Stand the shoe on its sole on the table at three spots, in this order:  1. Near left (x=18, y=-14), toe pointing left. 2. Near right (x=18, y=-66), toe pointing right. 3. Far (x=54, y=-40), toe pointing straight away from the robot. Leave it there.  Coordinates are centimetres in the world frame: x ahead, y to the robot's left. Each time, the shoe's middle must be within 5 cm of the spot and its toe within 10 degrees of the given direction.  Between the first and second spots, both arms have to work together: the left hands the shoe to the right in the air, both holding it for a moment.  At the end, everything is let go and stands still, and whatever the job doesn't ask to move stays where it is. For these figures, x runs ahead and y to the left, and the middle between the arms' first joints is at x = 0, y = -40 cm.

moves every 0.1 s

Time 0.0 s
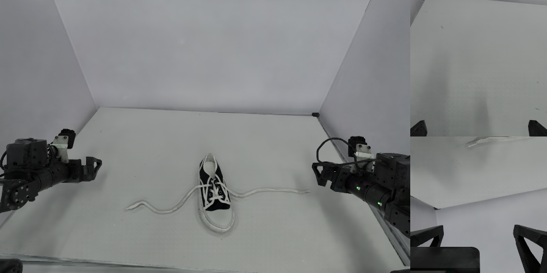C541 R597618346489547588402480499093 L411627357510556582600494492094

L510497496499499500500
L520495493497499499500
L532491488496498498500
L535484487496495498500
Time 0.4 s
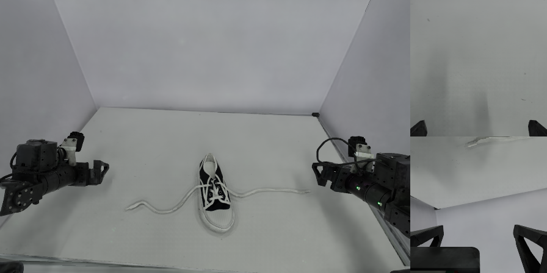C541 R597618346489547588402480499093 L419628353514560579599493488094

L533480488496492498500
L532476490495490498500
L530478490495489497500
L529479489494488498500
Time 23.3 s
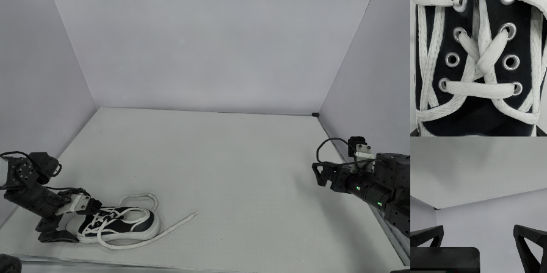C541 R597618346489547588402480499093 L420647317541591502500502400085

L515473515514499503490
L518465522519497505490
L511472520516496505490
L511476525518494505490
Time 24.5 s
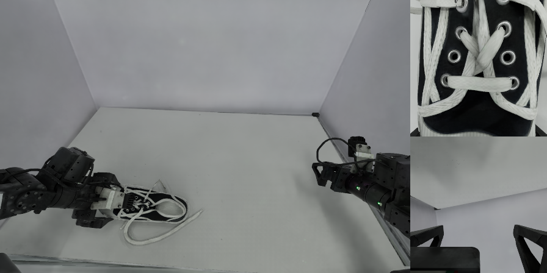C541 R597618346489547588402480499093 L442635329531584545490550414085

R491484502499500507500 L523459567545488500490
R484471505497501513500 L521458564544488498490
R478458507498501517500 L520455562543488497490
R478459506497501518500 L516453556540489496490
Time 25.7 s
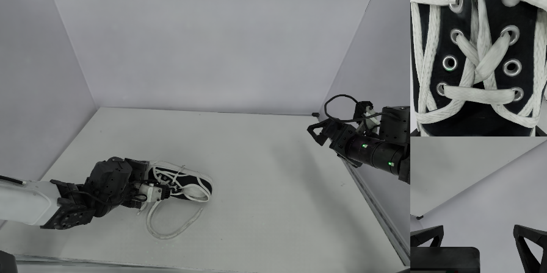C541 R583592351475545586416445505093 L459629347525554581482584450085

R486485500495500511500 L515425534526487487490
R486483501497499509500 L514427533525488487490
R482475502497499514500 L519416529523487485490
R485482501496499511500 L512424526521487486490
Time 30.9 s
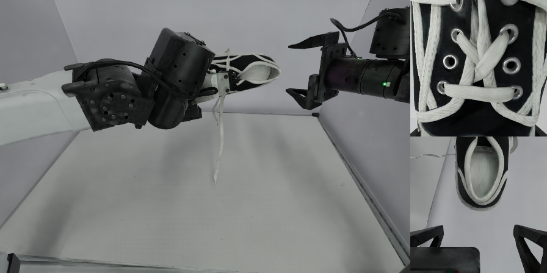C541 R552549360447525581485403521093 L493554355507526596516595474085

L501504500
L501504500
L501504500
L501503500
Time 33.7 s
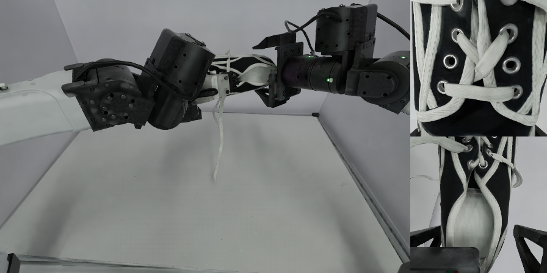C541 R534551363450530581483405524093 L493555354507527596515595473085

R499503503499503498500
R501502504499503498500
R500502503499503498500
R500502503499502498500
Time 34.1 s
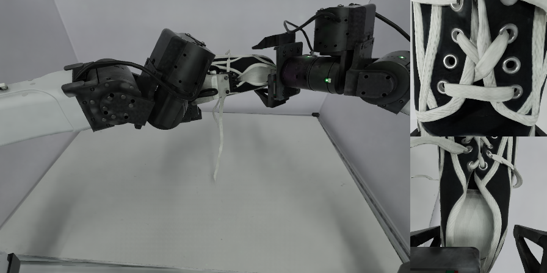C541 R534551364451530582483405524093 L493555354507527596515595473085

R500503503
R500503501498501499460
R500502500499501499460
R500500499500500500460
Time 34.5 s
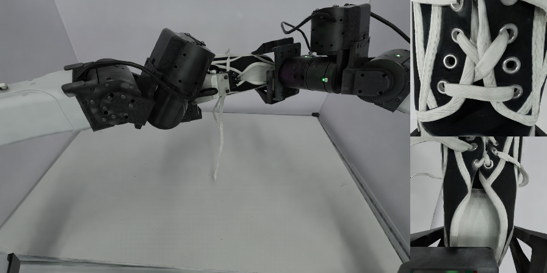C541 R534552364452532582482405526076 L493555354507526596516595473085

R500499499500500501460
R500499499500500501460
R499499499500500501460
hold
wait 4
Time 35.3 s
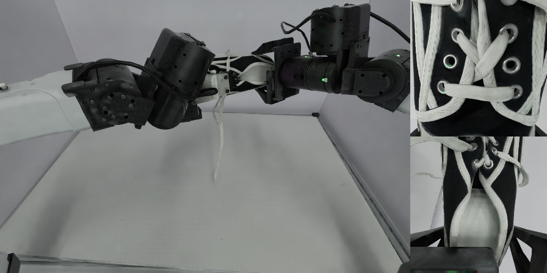C541 R534552364453532582482405526076 L493555354507526596516595473085

L500502500500500500514
L501502500500500500509
L501502500500500500509
R499496500
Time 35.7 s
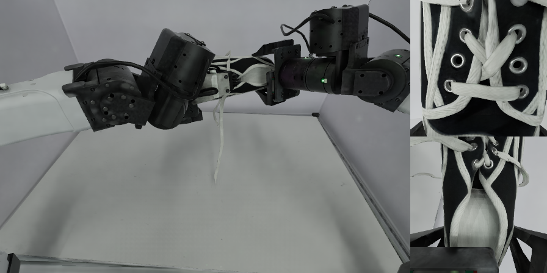C541 R534553364454533582482406528076 L493555355507526596516595473092

R498495500 L492502495
R498495501 L484502491
R498495501 L471503483499501501500
R499493501503499501490 L463503478
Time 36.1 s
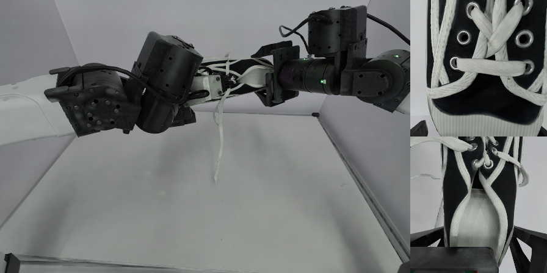C541 R534554364453534582481406529076 L488555352508525596517595474092

R500493502503500501490 L469504481498501502500
R501492502503500501490 L474514480492503500500
R501493502503500502490 L478527479486506500500
R501493502502500502490 L486535482486507503500
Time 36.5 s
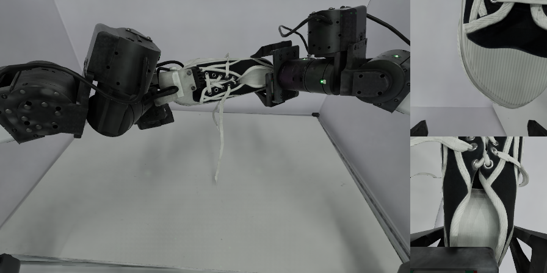C541 R534554364453534582480406528076 L478553347510526596524593472092

R500497500502498499490 L488543478481510503500
R499501499502497496490 L491546476478512502500
R497510495502493490490 L491554474473514501500
R497519493501491485490 L489557473471515501500
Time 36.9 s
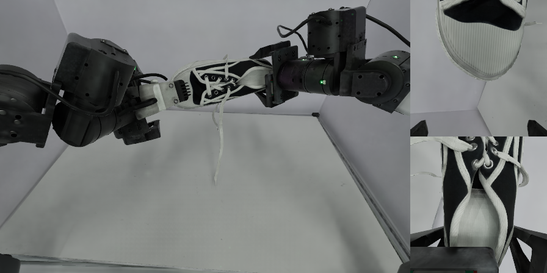C541 R533554364452535581475407526076 L474559341521538590526587457092

R497528491500488480490 L489557474470515500500
R497533489500487477490 L491558473470515499500
R497538488499486474490 L494558471469516499500
R498542487498486473490 L495558470469517499500
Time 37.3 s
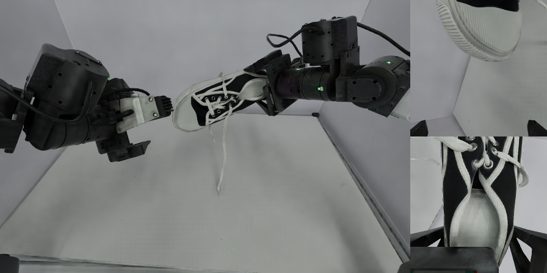C541 R533561362451541576456412519076 L470569336533554578526574438092

R498544486497485472490 L496556470469517498500
R497545485496485471490 L496556468469517498500
R497545483496484471490 L497554467468517497500
R497544482496483471490 L497553466468518497500
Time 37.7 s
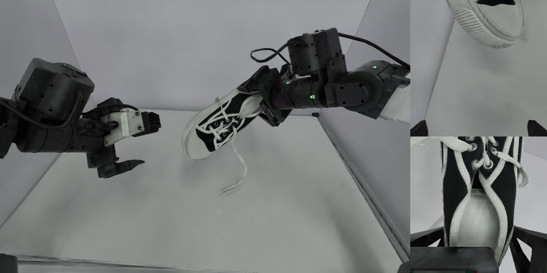C541 R532570359453553570435425512076 L467580331545565561523557421092

R499541481496483472490 L497552465468518497500
R501538480496482472490 L497552463468519496500
R502536479496482473490 L497550461468520496500
R503534478496481473490 L497548460468520495500
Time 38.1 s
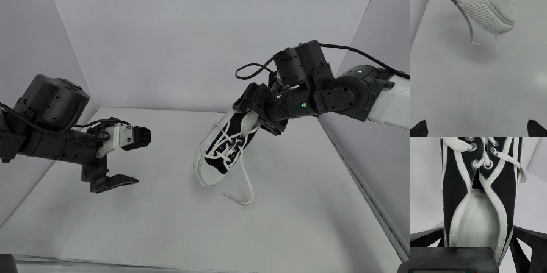C541 R531579356456564563418442502076 L465591326555573540518536408092

R504531478496481473490 L497544461470520495500
R505528477496480474490 L497541460471520494500
R506526476495479474490 L498535463474519495500
R507522476495479474490 L499529465476517495500
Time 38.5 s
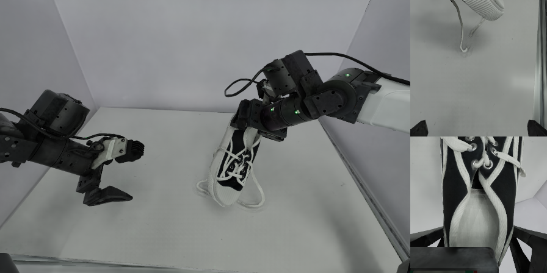C541 R531587352460573555409461487076 L463600321563575520510518402092

R508519475495478475490 L501521470481514497500
R510519474494478475490 L501519474484511499500
R512520472493478474490 L500516477486509501500
R514521471493477474490 L499516480487507502500
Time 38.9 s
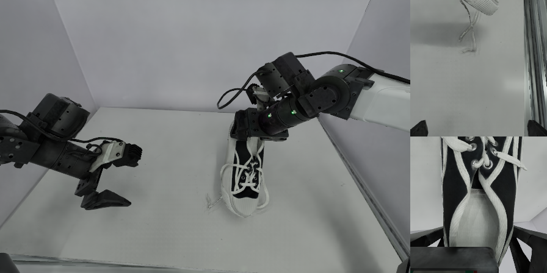C541 R531590348465580548407477470076 L464601319567573513505514401092

R515521469492477474490 L498516481487506502500
R517522468492476474490 L498516482487506503500
R518523468491476474490 L498515483488505503500
R519523468490476474490 L497511486491504502500
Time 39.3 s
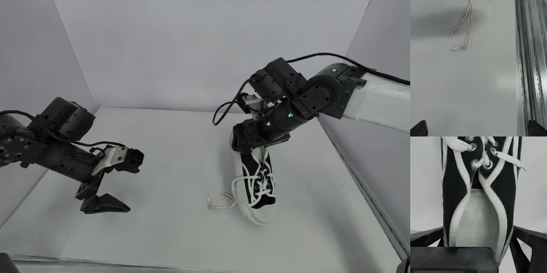C541 R533594344471587540412493452076 L464604316566575505501506400092

R520525467490476474490 L498505490494502501500
R522525466489475474490 L498501494497501500500
R524526465489475474490 L499499498
R526527465488474474490
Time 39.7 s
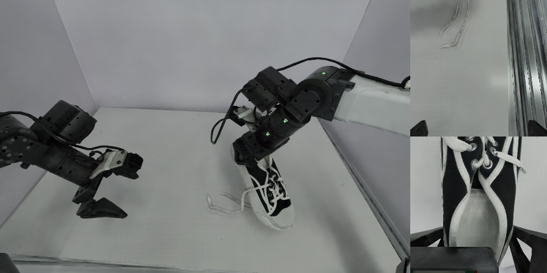C541 R534599339477592533424504435076 L463605313565576501499502400092

R527529464487474474490
R529531463486474474490 L501499502
R531534461485474473490 L501499502
R533537460484473473490 L501499502
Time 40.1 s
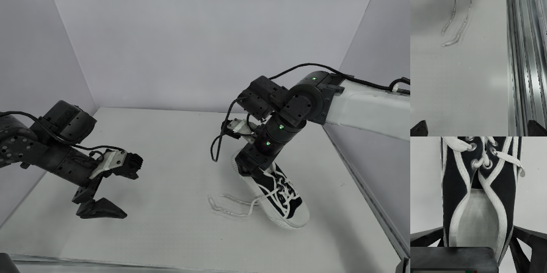C541 R535603335483595526441511420076 L463605313565576500499501400092

R536540458483473472490 L501499502
R537540458483473472490 L501499502
R538539458482473472490 L501499502
R539538458482473472490 L501499502
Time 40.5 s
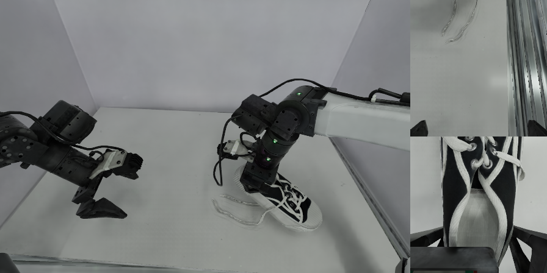C541 R537612330492598517462513408076 L463605313565576500499501400092

R540539458482473472490 L500499502
R542540457482473471490 L500499502
R542540458483475472490
R541539462484476473490
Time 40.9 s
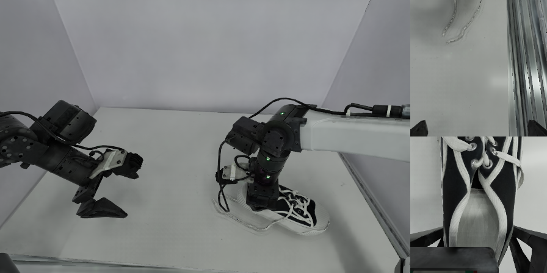C541 R540623323502600508485509402076 L463605314566575501499502400092

R538528469487483477490
R535525475489487480490
R533522479491491482490
R533523479491493482490
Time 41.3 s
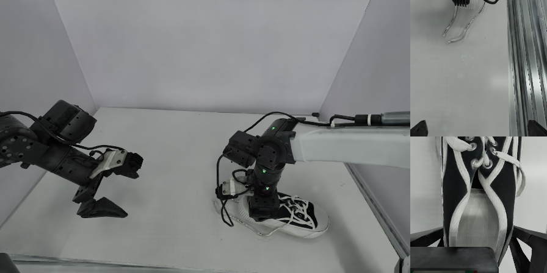C541 R541629321505600506496506400076 L463605314566575501499502400092

R534522479491494481490
R534519480492495482490
R534516480492496482490
R534514480492496483490
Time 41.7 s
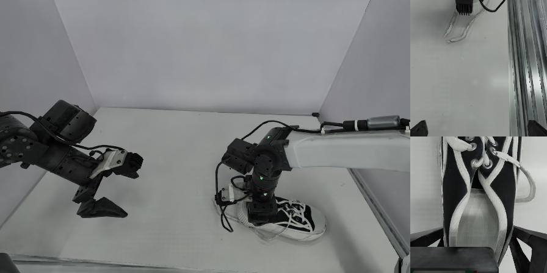C541 R541634321506600505498506400076 L463605314566575501499502400092

R534514481492497482490
R535514480492497482490
R535516480492497482490
R535515481492497482490
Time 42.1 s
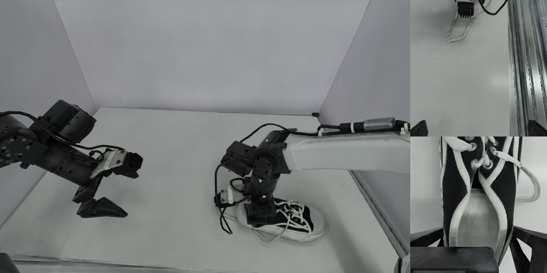C541 R541636321505600506498506400076 L463605314566575501499503400092

R536513481492497482490
R537510481491498482490
R538509481491498482490
R538508481491498481490
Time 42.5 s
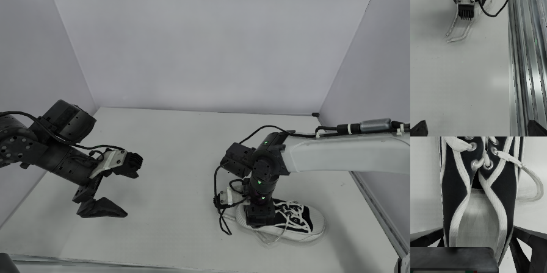C541 R541637321505600506499506400076 L463605314566575501499503400092

R537508480491498481490
R536507480491498482490
R533502482492498485490
R529498483493499487490
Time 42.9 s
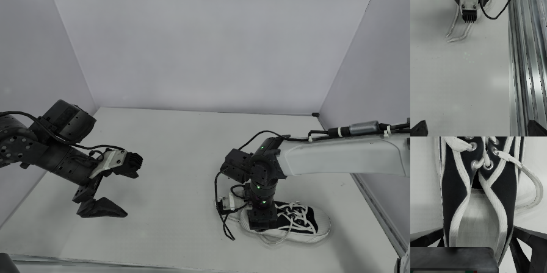C541 R544640320512599504501504400076 L463605314566575501499503400092

R523494485494500490490
R518493487495500492490
R516494489495501493490
R513494491496501495490
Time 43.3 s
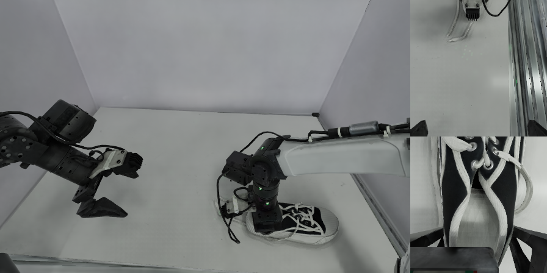C541 R548640318518598502502501400076 L463605314566575501499503400092

R509495493497501496490
R505496495
R501496498
R499497500
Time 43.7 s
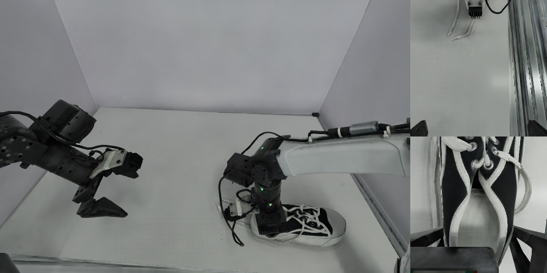C541 R550640316522598499502498400076 L463605314566575501499503400092

R498497502
R497497502
R497497502
R496497502
R497498502
R497498502
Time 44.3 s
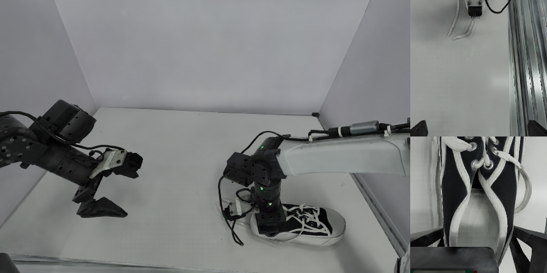C541 R550639316521598499502498400076 L463605314566575501499503400092

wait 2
R499504501
R499508501
R499513500
R499517500
R500517499
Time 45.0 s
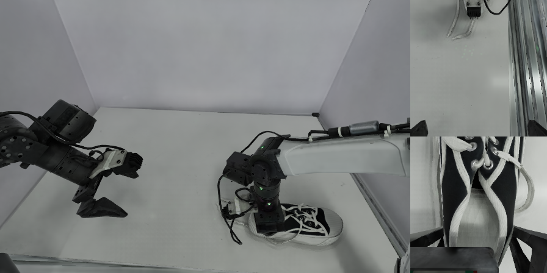C541 R549640317520598500501500400076 L463605314566575501499503400092

R502515498
R503514498499500499518
R504513497498500498518
R504513497498500498517
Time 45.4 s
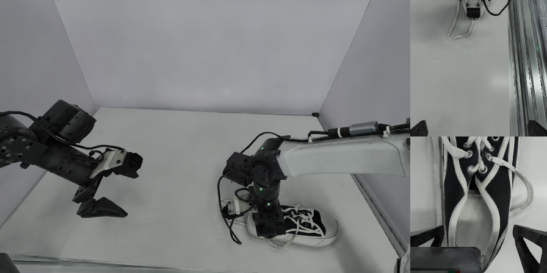C541 R549640317519598501501501400092 L463605314566575501499503400092

R503513496
R500503496
R497492497
R494478498
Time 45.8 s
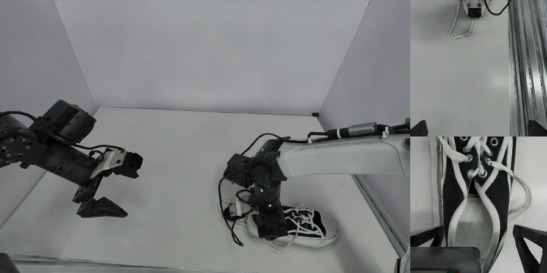C541 R550640317521598500501500400092 L463605314566575501499503400092

R491466499
R491456499
R493450497
R497458495
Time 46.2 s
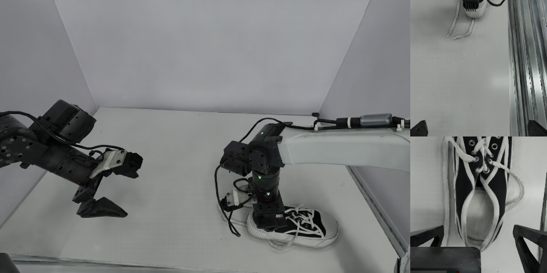C541 R547630318521598500501500400092 L463605314566575501499503400092

R505456494500503503500
R512455494502507505500
R512458496503509506500
R516462500505514509500
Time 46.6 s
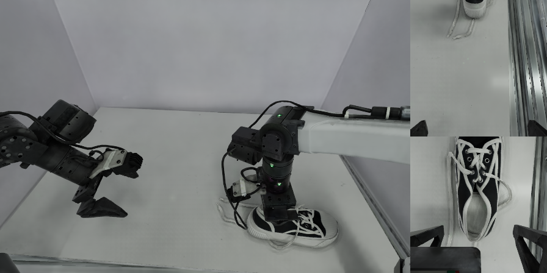C541 R550618317518598502496503400092 L463605314566575501499503400092

R520469503507519511500
R526476504508522512500
R528481503508524513500
R525485504509524514500 L511503500
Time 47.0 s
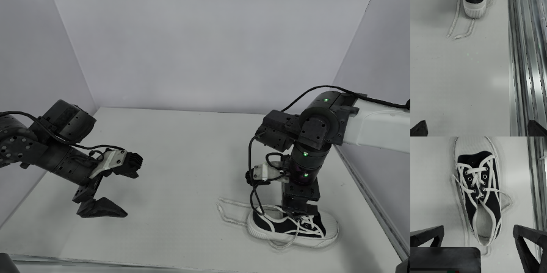C541 R560611317511599507476510403092 L463605314566575502499503400092

R522488507510524515500 L522506501
R518490509510523515500 L536510502
R515491510510522515500 L546514503
R508492510509517513500 L541512506
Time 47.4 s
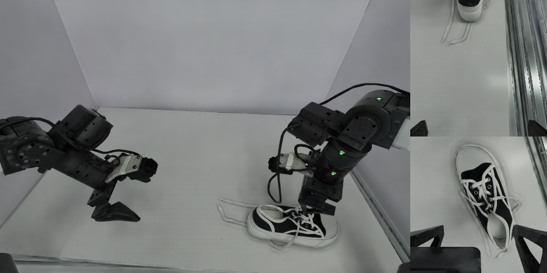C541 R569608317504599515454515413092 L471608312565576499496501400092

R507494510508516512500 L543509509501497499500
R506494510508515512500 L545506511502496498500
R508495511508516513500 L552506512502497497500
R503495509507511511500 L542499511503497496500
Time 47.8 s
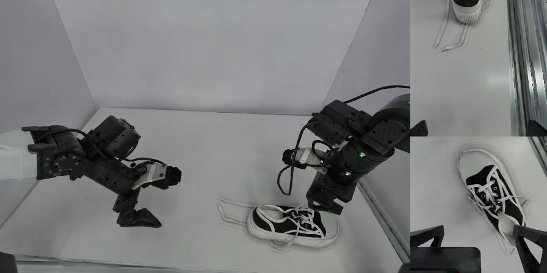C541 R575606318500598521440517422092 L482615312562578497497499400092

R503494510507511511500 L544496512504497495500
R503494510508511511500 L546495512504497495500
R507494511508514512500 L555498511504498496500
R503494510507510511500 L545499508503498496500
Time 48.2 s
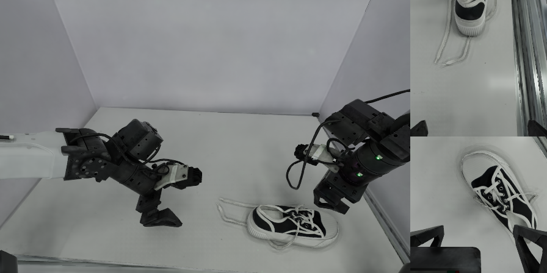C541 R579605319498596526430517431092 L493617314563578498497500400092

R503493511508511511500 L544499508503497496500
R503494511508511512500 L546498509503497496500
R507494511509513512500 L555499510503498495500
R503493511508510511500 L546499507503498496500
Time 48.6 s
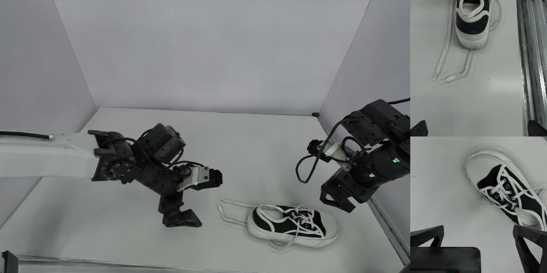C541 R584605319495595532421516441092 L504620315563578499498500400092

R502492512508510511500 L544501506502498496500
R503493513508511511500 L546500506503498496500
R508493513509513512500 L556500508503498495500
R504492512508510511500 L545500505503499496500
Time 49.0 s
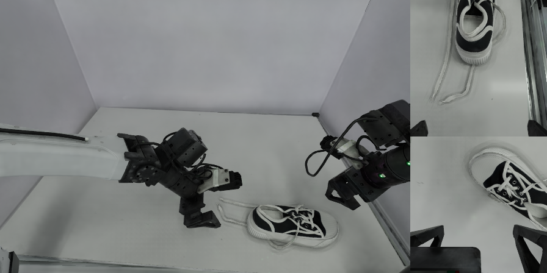C541 R588604319495593537414514452092 L515623316563578499498501400092

R504491513509510511500 L542501504502498496500
R504491514509510511500 L540499504502498496500
R506492514509511511500 L544499504502498496500
R503491513509509510500 L538500503502499496500
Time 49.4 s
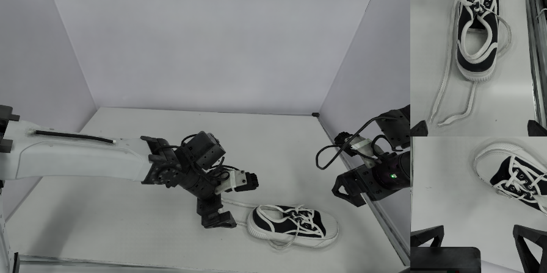C541 R593603320494590543408512463092 L524625317563577500499501400092

R501491514509508510500 L532500501502499497500
R501492514509507510500 L527498502502499497500
R502492514509507509500 L528496502502499497500
R501491514509506509500 L525498500502499497500
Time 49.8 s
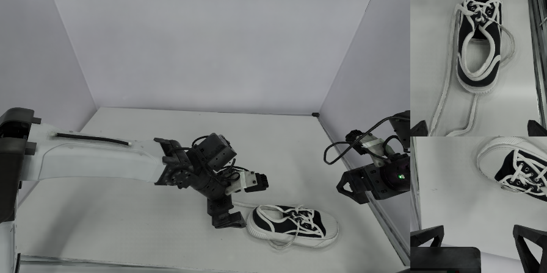C541 R596602320494588547404508472092 L529626318564577500499502400092

R499491514508505508500 L522500499
R497492514507503507500 L518500499
R498492513507504507500 L516498500
R499492513508504507500 L514496499
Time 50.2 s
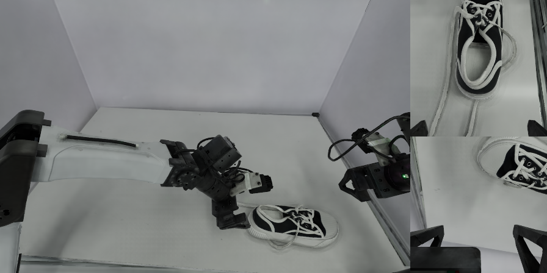C541 R597602321494587549403506478092 L531627318564577500499502400092

R502491513509505508500 L512496499
R500491513508504507500 L512496498
R497492514507502506500 L512496498
R493493514506499505500 L511496499
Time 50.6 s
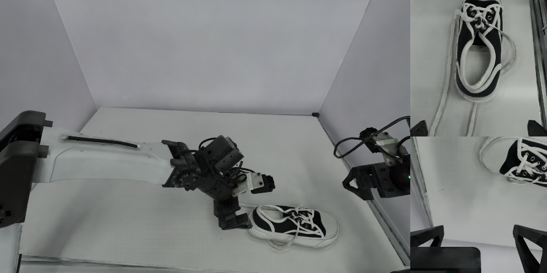C541 R599601321495585552402504483092 L533626317564577501499502400092

R493493513506499504500 L508497500
R493494513505499504500 L504498502
R494494513505499504500 L502499502
R494494511505499503500
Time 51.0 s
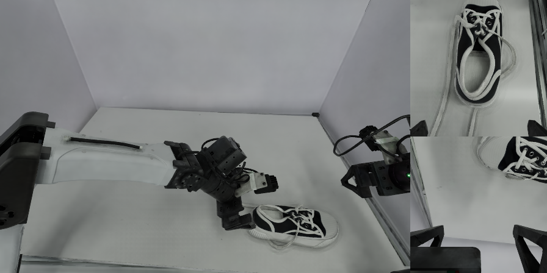C541 R598600322493584554402503483092 L534626317565576502500503400092

R496496509504499502500
R498497506
R499499503
hold
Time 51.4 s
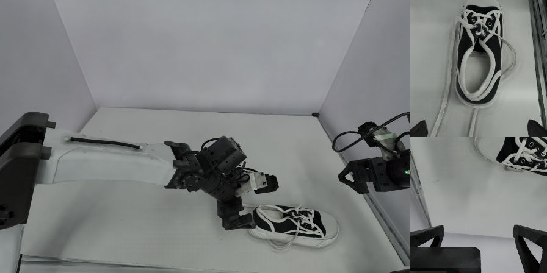C541 R597599324491582556402501482092 L534626317565576502500503400092

hold
hold
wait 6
L502510500499501502500
L505519499498501503500
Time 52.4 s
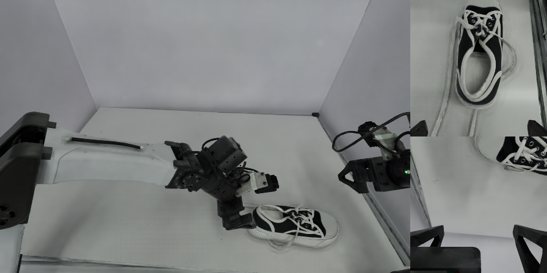C541 R597599325491582557402501482092 L535626318565576502500503400092

L509533499497501505500
L510542497496501506500
L509535497496501504500
L512525496497501502500
